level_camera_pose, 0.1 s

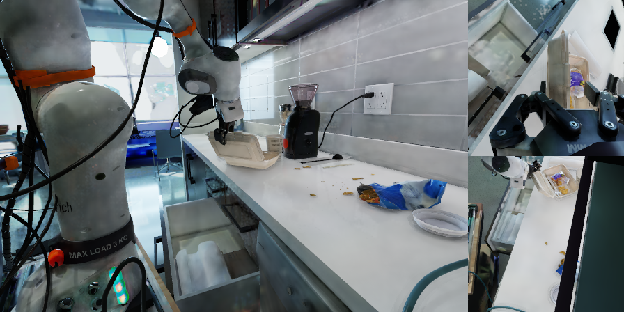R -32 122 884, -5 75 66, 48 -57 67, 62. Camera 269, -1 22 98, 100 4 0
R492530471495575566548443567062

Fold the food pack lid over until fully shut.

R492532470495576565548445568062
